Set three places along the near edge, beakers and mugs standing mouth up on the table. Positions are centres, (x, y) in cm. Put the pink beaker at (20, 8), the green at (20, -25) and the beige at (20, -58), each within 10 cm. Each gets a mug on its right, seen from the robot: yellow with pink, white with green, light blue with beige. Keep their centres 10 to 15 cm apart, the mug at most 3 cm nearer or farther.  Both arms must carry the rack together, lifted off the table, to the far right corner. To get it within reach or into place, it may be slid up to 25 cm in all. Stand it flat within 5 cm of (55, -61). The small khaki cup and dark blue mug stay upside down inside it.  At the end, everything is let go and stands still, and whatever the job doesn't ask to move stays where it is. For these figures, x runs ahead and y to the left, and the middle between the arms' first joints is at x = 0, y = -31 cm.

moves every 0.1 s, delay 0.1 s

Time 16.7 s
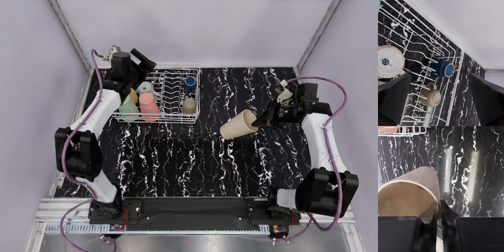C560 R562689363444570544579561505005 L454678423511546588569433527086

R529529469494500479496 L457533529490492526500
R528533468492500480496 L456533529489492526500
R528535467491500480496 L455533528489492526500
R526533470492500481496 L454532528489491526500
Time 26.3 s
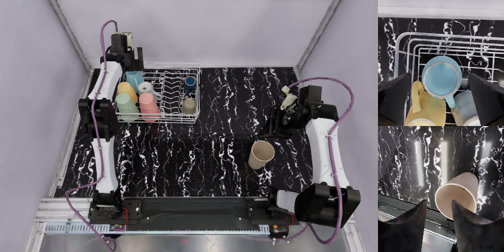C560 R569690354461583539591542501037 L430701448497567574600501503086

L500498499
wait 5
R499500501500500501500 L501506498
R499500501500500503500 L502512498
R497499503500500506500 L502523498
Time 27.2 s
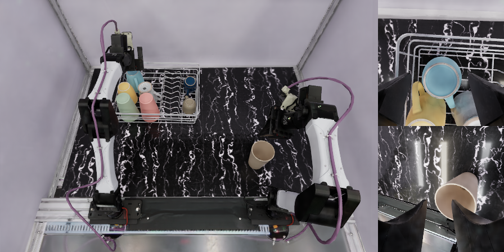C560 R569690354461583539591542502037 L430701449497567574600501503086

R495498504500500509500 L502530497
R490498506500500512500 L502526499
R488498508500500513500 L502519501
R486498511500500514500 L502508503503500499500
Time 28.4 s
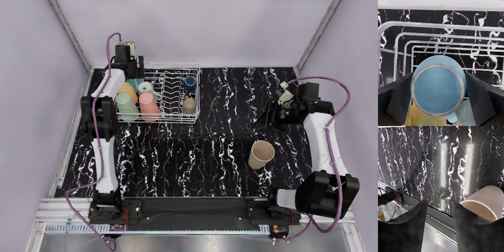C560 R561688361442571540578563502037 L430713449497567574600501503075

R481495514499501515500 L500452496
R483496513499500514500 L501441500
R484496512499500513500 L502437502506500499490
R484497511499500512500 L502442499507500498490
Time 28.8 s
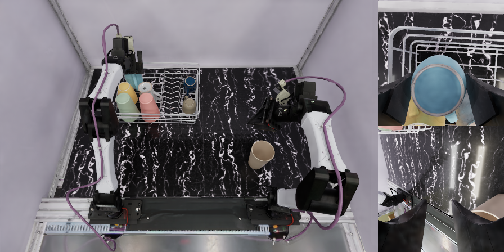C560 R556687364435565540571570501037 L430699448497567574600501503075

R484496511499500512500 L503449496506500497490
R487497509499500511500 L503461495504500497490
R487497510499500511500 L508448494507500492490
R485497510499500512500 L512441493510500488490
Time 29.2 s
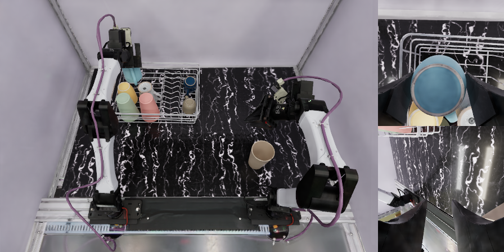C560 R554686366432561541567574501037 L431693447498567574600500502075

R485497510499500512500 L514443491509500487490
R483496511499499513500 L519438484509501485490
R483495513499499514500 L524430479509501483490
R485495511499499512500 L520433482510501486490
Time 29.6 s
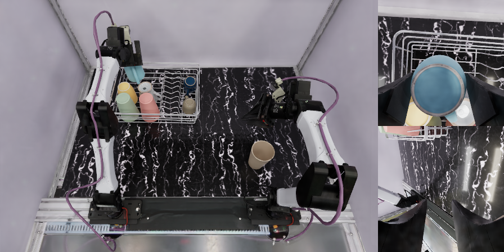C560 R551686368428557541562578501037 L434690445504568573600491503075

R484495511499499512500 L526439478508501483490
R484494511500500513500 L531450474505501481490
R481494513500500515500 L538462469501501477490
R481495514499499516500 L544471464499501476490
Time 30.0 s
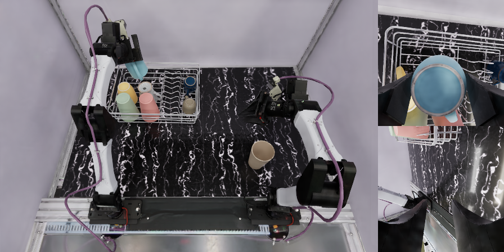C560 R548685371424551541556583500037 L439680440512565575597478504075

R481493515499499516500 L547473464501502474490
R481491516500499515500 L547472466504501473490
R481491514500499515500 L546466471508501473490
R481491514501499515500 L545460476512500472490
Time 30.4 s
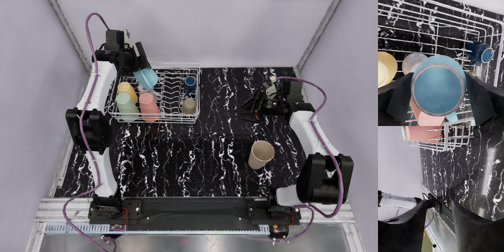C560 R543684375420543542547588499037 L449683427524569568591460508075

R482491513500499515500 L546458478513500472490
R483492513500499514500 L547459478513501471490
R484491512500498514500 L547459478512501471490
R485491511501498513500 L547460477512501471490
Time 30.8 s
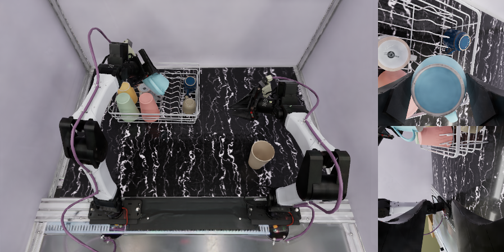C560 R539683378416535542538593499037 L460682417536562570581442510075

R487492510501498512500 L546461476512501471490
R488493509501498511500 L546460476512501471490
R488493508501498511500 L545459476512501470490
R489494507501498510500 L544458477511501470490
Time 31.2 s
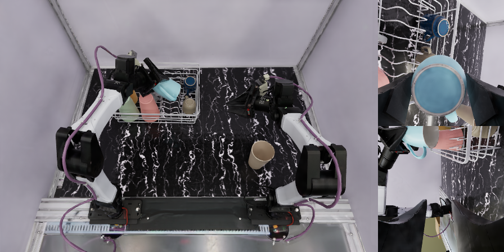C560 R535682381414527543529596499037 L472682408546553571568427510075

R489494506500498510500 L543458476511501470490
R490494506500498510500 L543458475511501470490
R491494505501498509500 L542458474511501470490
R491495504501498509500 L540458475511500470490
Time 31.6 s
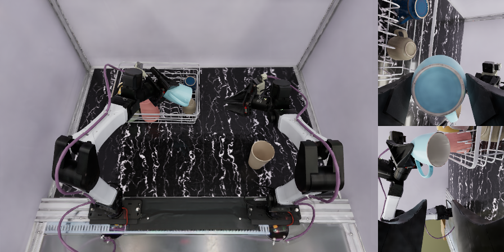C560 R533681384412520543522598499037 L485682397557540572549413510075

R493496502501498507500 L528457486511499475490
R493496502501498507500 L523456490511498477490
R494497502500498507500 L519456492511497478490
R495498501500498507500 L515459492511497481490
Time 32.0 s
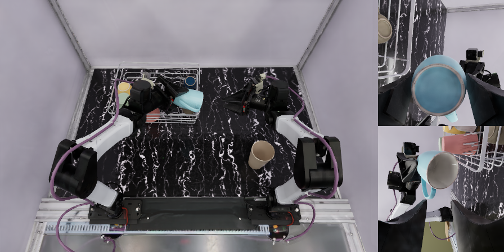C560 R531680385411516544517598500037 L493681392562531572536407509075

R495499500500498507500 L516461490510498482490
R495498500500498507500 L515461491510498482490
R494497500501497507500 L512461493510498483490
R495497500501497507500 L510462493510498483490
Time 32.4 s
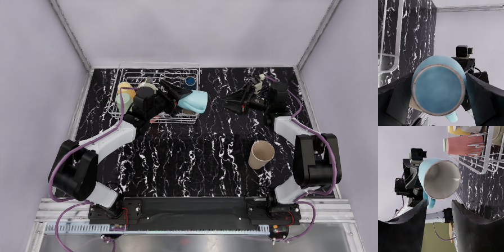C560 R530680386411512544512599499037 L497681389564525573527404509075

R495498500500498507500 L508462494510498483490
R496499499500498507500 L508462494510498483490
R496498499500498506500 L506463496509498484490
R496498499501498506500 L506463496509498482490
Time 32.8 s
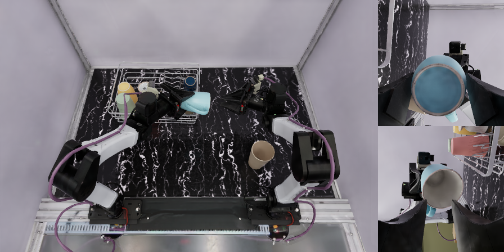C560 R530680386410507543507600499037 L500680386565520573520402509075

R496498499501498506500 L506464496509498480490
R497499498501498505500 L505466496509499483490
R498500498500498504500 L504468498508499486490
R498500497500498503500 L502470500508499489490
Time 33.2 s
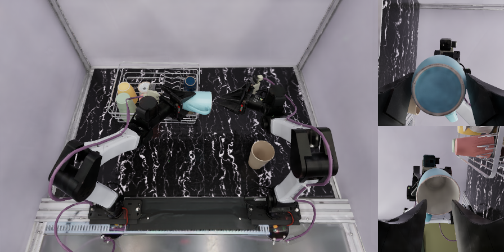C560 R529679387410503543503600500037 L502678385566512574510401507075

R498500497 L501473501507499490490
R498502497 L501476501507499492490
R499503498 L501478501506499492490
R499501499 L501480500506499493490
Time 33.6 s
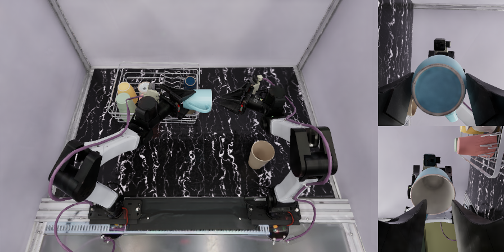C560 R529679386409502542502600500037 L502675385566508575506400505075

L501484500505499495490
L501488500504500497490
L500493500
L500497501
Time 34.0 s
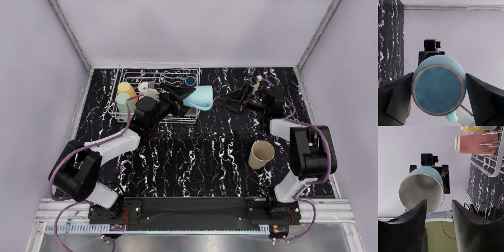C560 R529679386409501542501600500037 L502671385566502575502400501075

hold
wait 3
R494501498500500498500
R487501497500499497500
R477502497500499497500
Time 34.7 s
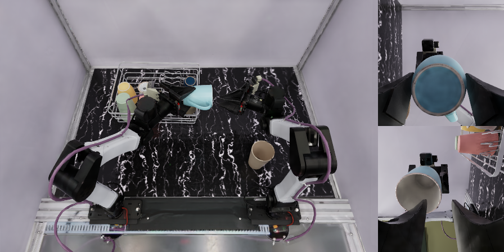C560 R528680386409502541501600499037 L502671385566501575501400500075

R471500499501500497500
R471497503502502498500
R472496507503504498500
R480494510503505499500
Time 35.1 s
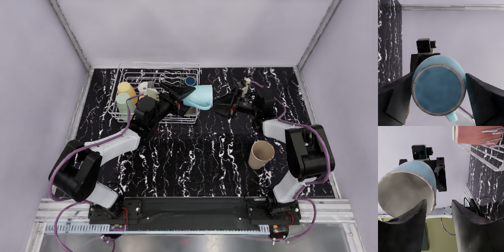C560 R518681382407504535503600497037 L502671385566501575501400500075

R486495513503506499500
R494496513503506499463
R499495513503505499463
R500495511503504499476 L500498500
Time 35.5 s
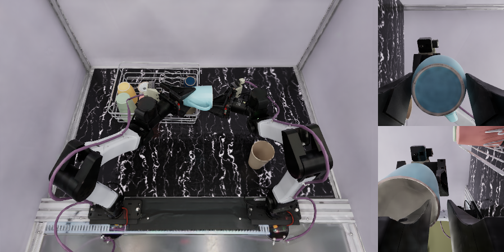C560 R513681382407505536504600496018 L502672385566503575503400501075

R500495510505503499490 L500493499
R501495510505503499490 L500493499500500497490
R500494510506503499490 L500493499500500497490
R501494509506504499490 L499493500500500497514
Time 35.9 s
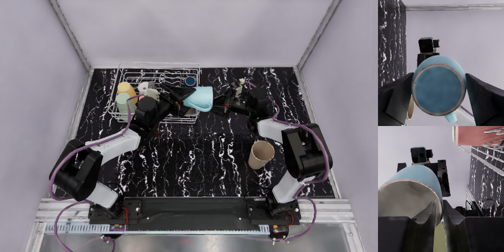C560 R513681382407505537503600495011 L502673386566503575504400500076

R501495508506504499490 L499494499500500497512
R501496507505504499490 L500495499499500498512
R501495504502502501500 L501499498
R501496503500502501495 L501500497
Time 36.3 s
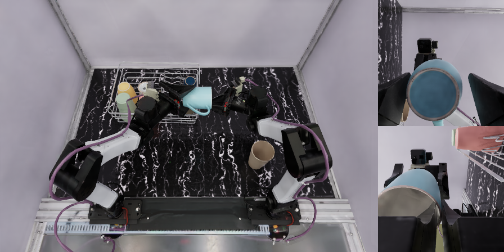C560 R513681384408505538505600500006 L502671386565502576500400502087

R501497503499501501495 L501500497
R501497502 L501501497
R509497502 L494501497
R516498501 L487502497
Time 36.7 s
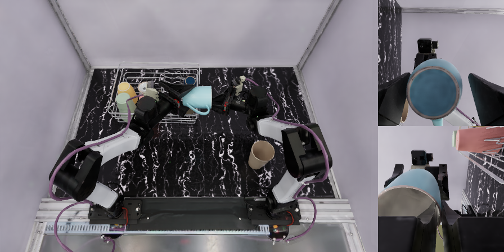C560 R513681384408504539505600501006 L502670386565501576500400501087

R529499501 L476503497
R542499500 L467503497
R547500497498500497495 L465503499501499504500
R541501489498497493495 L472507500500498508500
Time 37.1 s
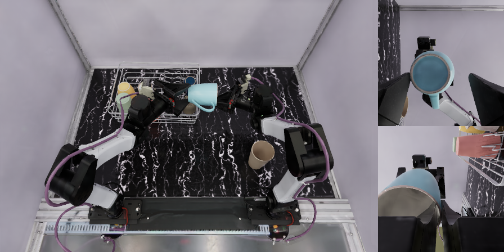C560 R524681390412505546505600500006 L494664386565497576498400497088

R532499476499492489495 L480519501497499515500
R527492468501488487495 L481530506494498521500
R531487468502487486495 L475533512492497524460
R536487471502488486495 L470530513493496525460
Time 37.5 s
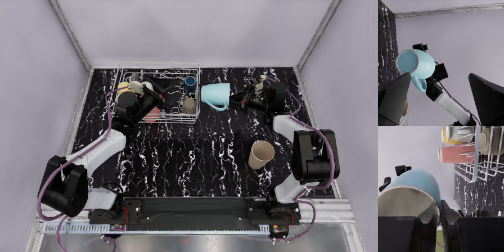C560 R533684390414517549518598497006 L489659385565496576504400491082

R538492471500488486495 L468532512493497526460
R536496468497487487495 L468534511492497526471
R533496465496487488495 L468537510491498526476
R531496466495487490495 L468537510490498526489
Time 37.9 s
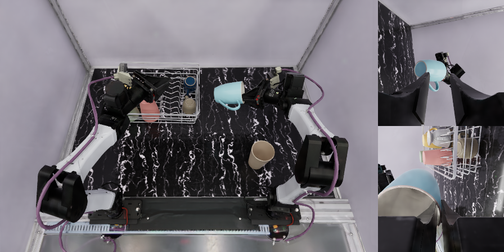C560 R548682391420533550539592501006 L479656389561504579521403488027

R531499468494488492495 L467538509490498526500
R532502470493490492495 L466537508491498526500
R532501469493492493495 L466539508491498525500
R530497468494492493495 L465541508490498525500
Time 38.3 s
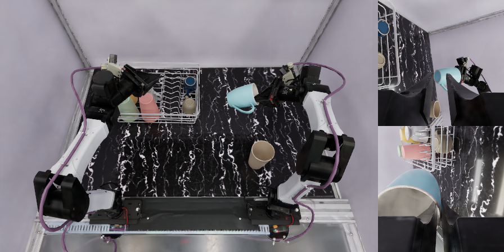C560 R562683389427549547556583502006 L470654392557513581539409487021

R528493467495493494495 L465542509490498525500
R527492467495493495495 L465544510490498524500
R526492464495494495495 L465548511489498524500
R525493463495495496495 L464552511488498524500
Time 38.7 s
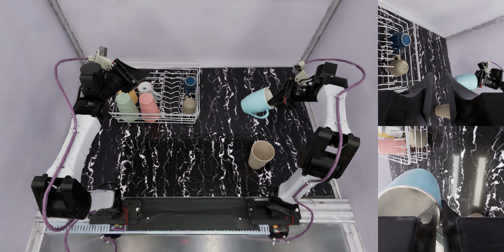C560 R577683385437563546571570502006 L459652394551519584556418486021

R523492460495496497495 L464553511488498523500
R521492459496496498495 L465554510489498522500
R519491458496496498495 L466557509489498521500
R516489457497496498495 L467560509489498520500
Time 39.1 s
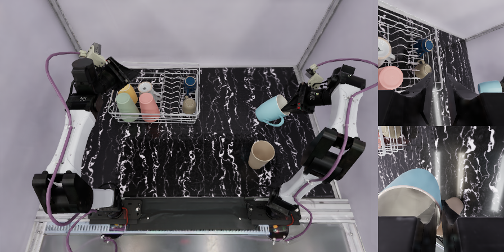C560 R591685377447573544582558501006 L450656397544527586570430487021

R513487455498497499495 L467561510489497519500
R511486454499497499495 L468562509490497518500
R509484452500497499495 L468565509489496518500
R506483451501497499495 L467568508489496518500
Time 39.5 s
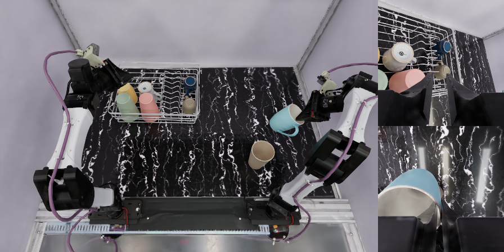C560 R605686367459581541589545500006 L442662400538532587580442487021

R503484452501497499495 L467571509489496518500
R502486452501497498495 L466572508489495517500
R496490458500497497495 L466570508490495517500
R490495464500497497495 L466568507491495517500
